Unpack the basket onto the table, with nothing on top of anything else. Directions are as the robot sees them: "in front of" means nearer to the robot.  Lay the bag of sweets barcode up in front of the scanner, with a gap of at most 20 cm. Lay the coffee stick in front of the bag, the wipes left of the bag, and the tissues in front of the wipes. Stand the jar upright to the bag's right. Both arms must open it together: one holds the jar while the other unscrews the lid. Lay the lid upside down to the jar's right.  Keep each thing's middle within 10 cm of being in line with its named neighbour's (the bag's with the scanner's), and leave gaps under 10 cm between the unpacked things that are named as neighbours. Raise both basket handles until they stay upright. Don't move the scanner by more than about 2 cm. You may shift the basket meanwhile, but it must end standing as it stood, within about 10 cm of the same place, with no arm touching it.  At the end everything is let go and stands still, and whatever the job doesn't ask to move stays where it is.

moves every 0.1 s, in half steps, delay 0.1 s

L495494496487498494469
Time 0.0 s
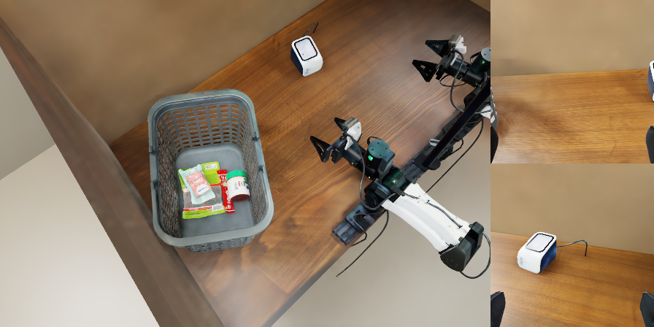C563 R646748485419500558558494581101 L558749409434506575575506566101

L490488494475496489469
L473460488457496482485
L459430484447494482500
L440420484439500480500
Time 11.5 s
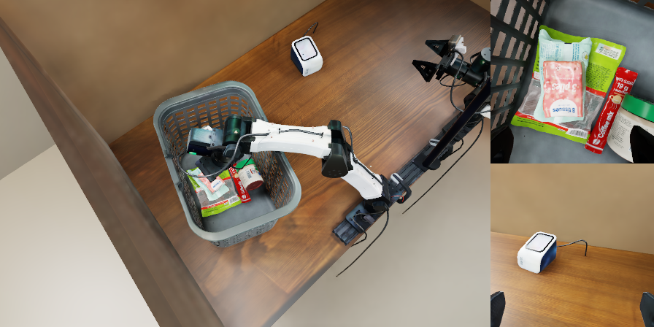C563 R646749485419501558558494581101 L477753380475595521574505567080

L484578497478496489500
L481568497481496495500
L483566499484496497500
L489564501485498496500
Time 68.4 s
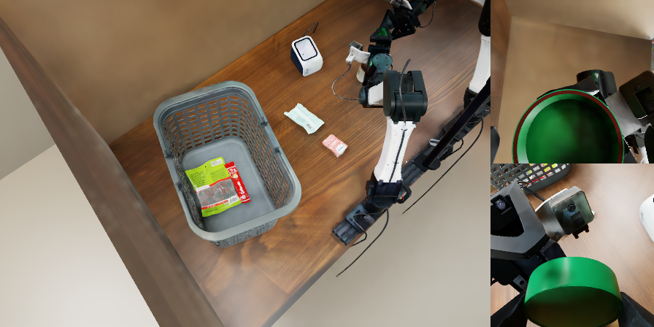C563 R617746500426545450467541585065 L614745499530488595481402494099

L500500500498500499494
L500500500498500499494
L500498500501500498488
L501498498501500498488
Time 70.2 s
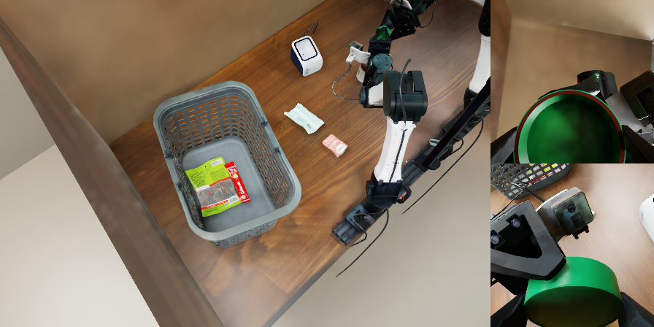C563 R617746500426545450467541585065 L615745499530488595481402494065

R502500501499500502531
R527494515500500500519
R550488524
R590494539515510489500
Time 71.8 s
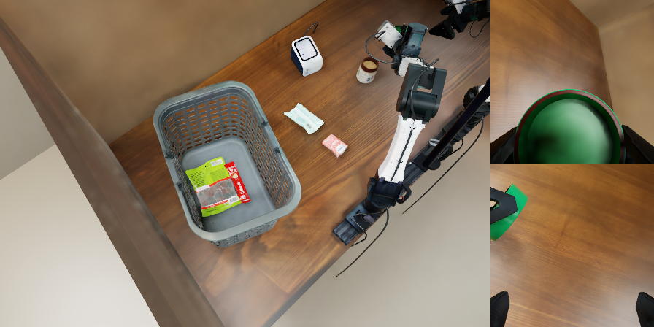C563 R667746518450571550557484580095 L635758513512542590555422529065

R593500505529586522500 L517540501475514589500
R591496498532584530500 L514550496472520586500
R590494495533580535500 L511558491471524585500
R590492489535576542500 L506582487467526580500
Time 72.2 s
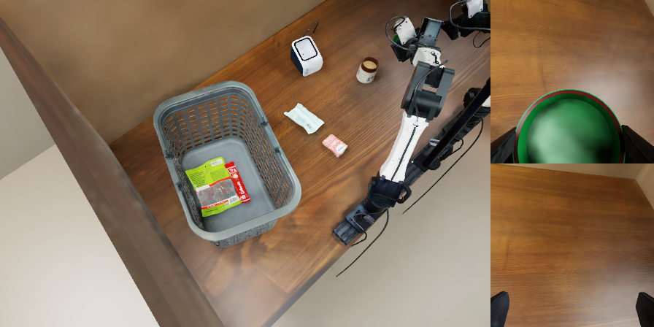C563 R680742519469549581585476547095 L641765511499560580585459533065

R590494486537572546500 L502604486465528575500
R578498482534560544500 L495620491474522556500
R568502481528550542500 L490628494481516539500
R547512487514536530500 L488606498491508524500
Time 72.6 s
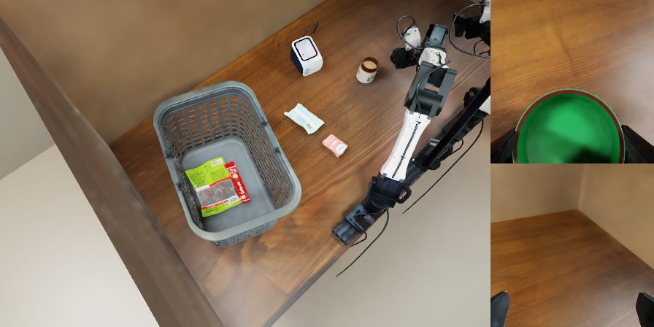C563 R691737517489522597598488514095 L643781508487572569597494524065

R530516492505524519500 L488588498494504513500
R519514495501516511500 L488564493495502509500
R514512496500510506500 L488548490494502508500
R511512496502508504500 L486540488494500508500
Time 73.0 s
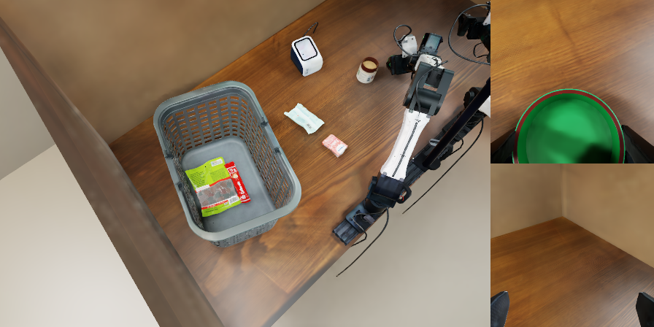C563 R695737516497518598600496504095 L643789509486571569598499521065

R509512495500506503500 L488534490495500506500
R507510495500506503500 L488534490495500506500
R504506498 L488536490495500506500
R504504498 L489530491495500506500
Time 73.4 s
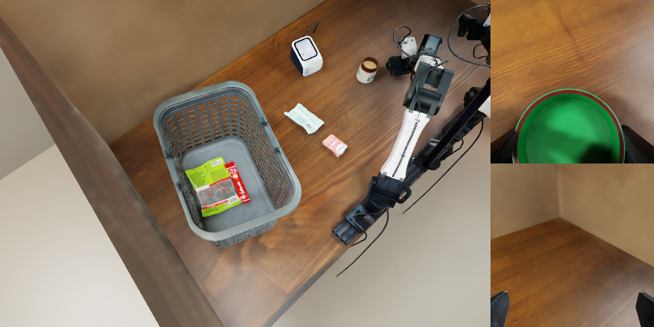C563 R696738516499517598600498501095 L643791509486572568598500521065

L491522495
L496508499
hold
hold
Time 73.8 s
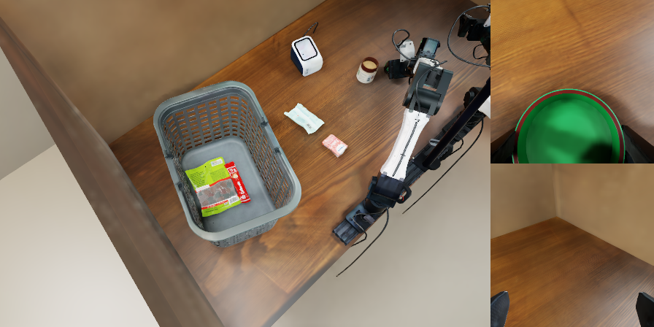C563 R696739515500517598600498500095 L642794508484573567598503521065

hold
L500498500500500500525
L500498500500500500525
L500468500500500500514
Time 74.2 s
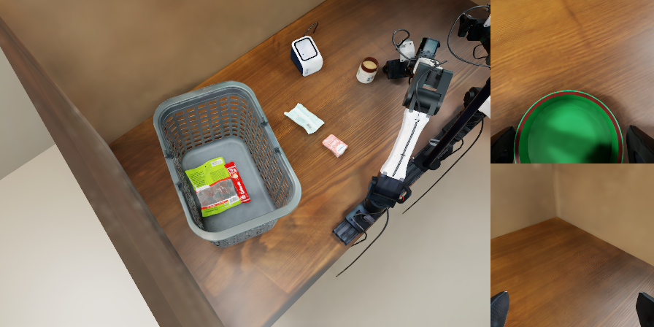C563 R696739515500517599600498500095 L642794508484573567598503521082

L500436500
L500380503
L504316517509500495500
L473282514509500495500
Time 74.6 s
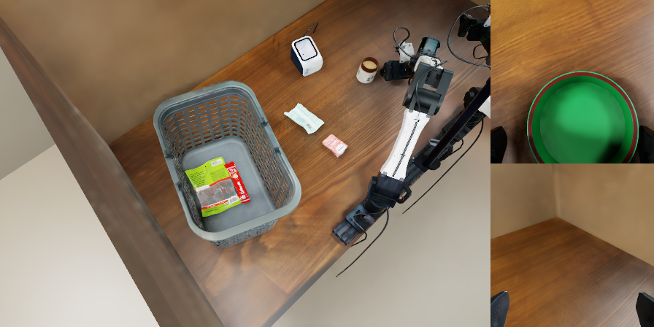C563 R696739515500517599600498500095 L641793504481578560598509520089

L441270508508500496500
L401302487498500499500
L374340473493500499500
L367374454487502497500
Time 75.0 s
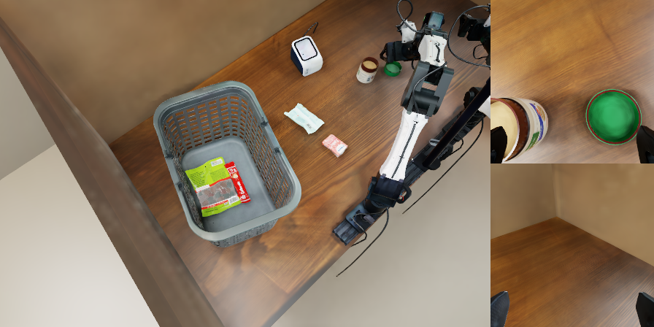C563 R696739515500517599600498500095 L630769502477581554597514521089

L372386445485506496500
L378390434486508491500
L380396425488508490500
L382402420489506488500
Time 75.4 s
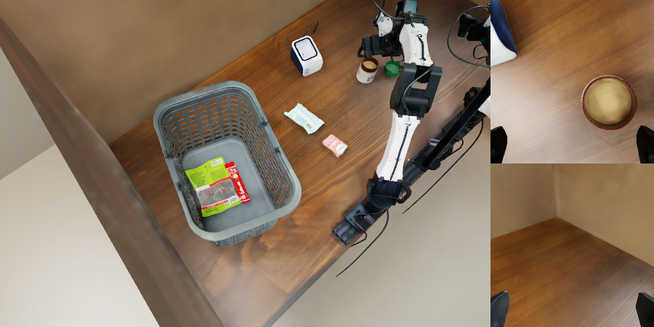C563 R696739515500517599600498500095 L605758492475588540596518521089

L384412411489506485500
L387420408491504482500
L387422408494504482500
L389420412503502481500
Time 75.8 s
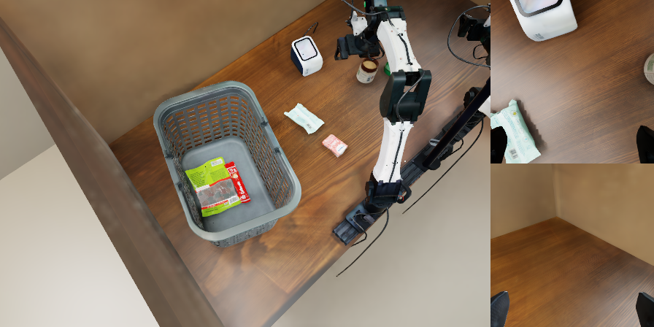C563 R696739515500517598600498500095 L581748478478593529596516522089

L389416418510502482500
L388408425518500484500
L387402429526500488500
L385396438533500491500
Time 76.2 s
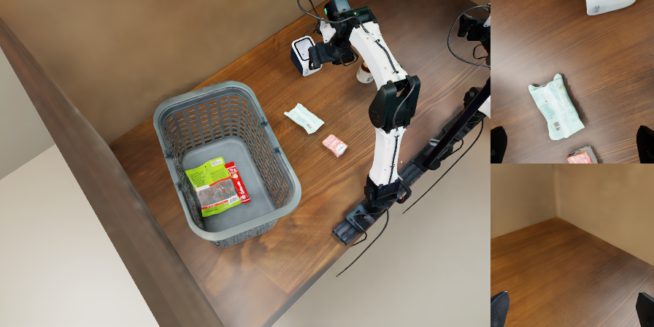C563 R696739515500517598600498500095 L558741464484595526596509528089

L386392436537500497500
L388392435537500502500
L392394433539500507500
L394398427537500512500
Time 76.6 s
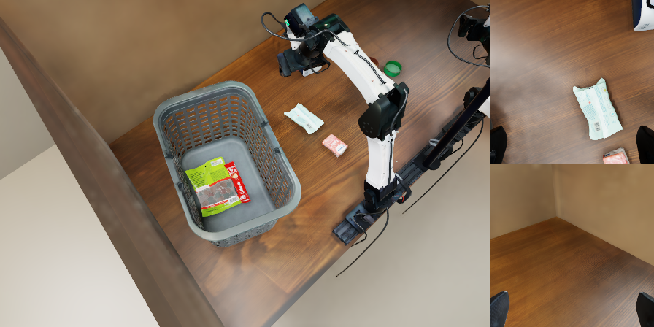C563 R696739515500517598600498500095 L533731452482592536593503537089

L395404423534500515500
L396410418531500519500
L397420414529500522500
L401442407522502521500
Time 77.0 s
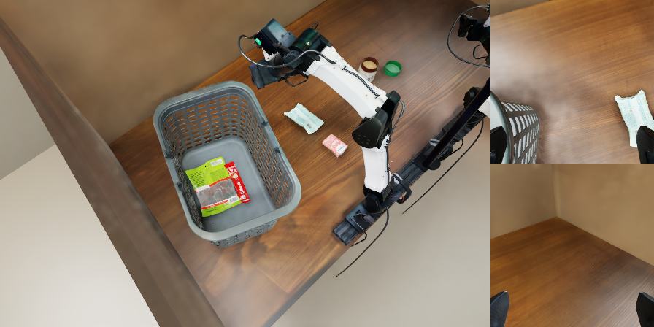C563 R696739515500517598600498500095 L512721435472585545589505545089

L405460402516502518500
L415480392508502515500
L423494386504504514500
L444518383498506506500
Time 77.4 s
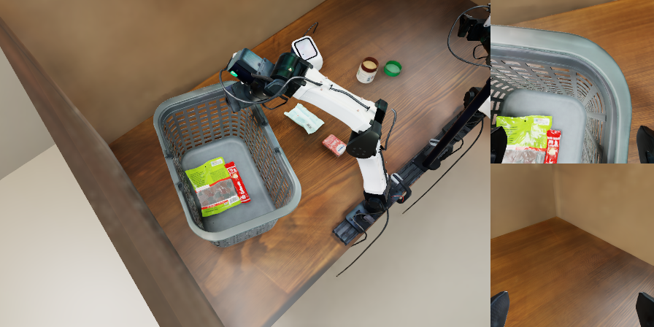C563 R696739515500517598600498500095 L494719414463581546585511551089

L461538381494508500500
L486568392491512489500
L508596400487514478500
L527624424488518471500
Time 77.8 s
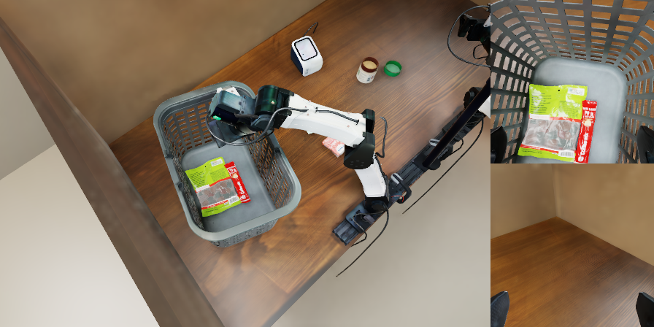C563 R696739515500517598600498500095 L486728392463584539585513552089

L534636440489518470500
L532618464494516476500
L525594482496512486500
L515550494501508493500
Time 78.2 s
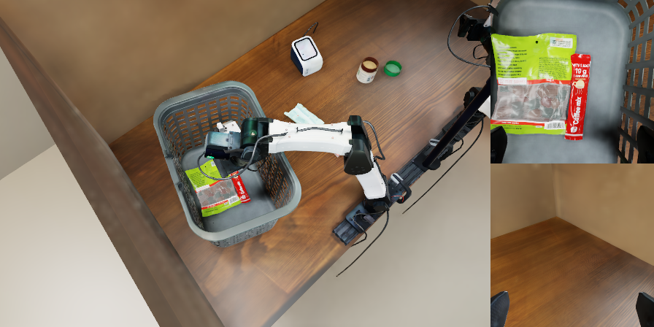C563 R696739515500517598600498500095 L491751382481592534589501546089

L511514499
L503490503506502502500
L503490503506500502500
L503490503506498502500
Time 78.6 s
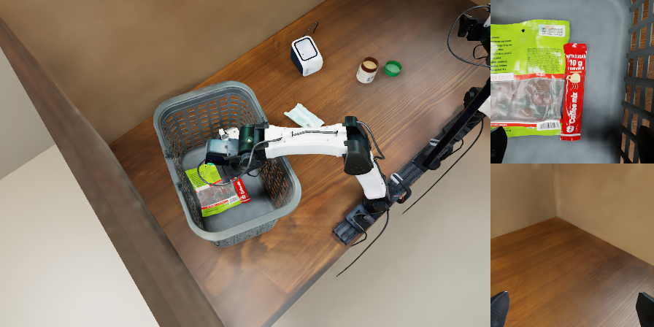C563 R696739515500517598600498500095 L492756381485593533590499543089

L503486503506498502500
L503484503506500502500
L502484504506500502500
L500484506
